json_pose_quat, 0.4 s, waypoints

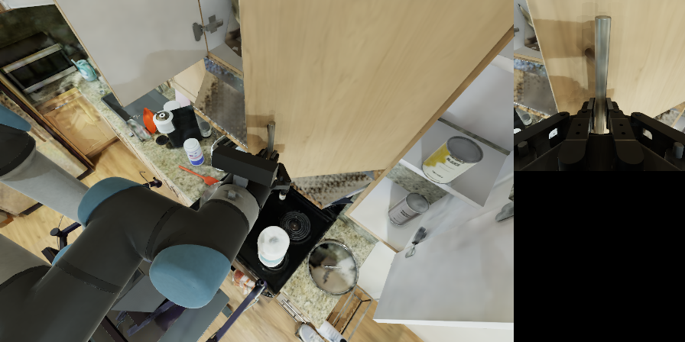R 456 -297 1047, 87 28 -40, 31 -95 1, 12. Camera 228 -460 1444, 40 34 -85, 64 -76 0
{"arm": {"position": [0.456, -0.297, 1.047], "rotation": [0.082, -0.828, -0.131, -0.539], "gripper": 0.012}}

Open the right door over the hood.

{"arm": {"position": [0.450, -0.302, 1.044], "rotation": [0.089, -0.829, -0.140, -0.534], "gripper": 0.000}}
